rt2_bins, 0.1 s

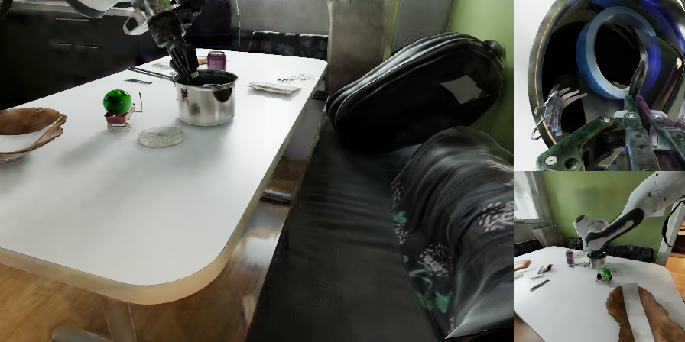R 789 129 95, 18 -49 -85, -25 -86 45, 6. Camera 261 -506 314, 67 55 -50, 64 -76 3

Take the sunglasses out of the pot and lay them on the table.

0 128 128 135 128 128 128 255
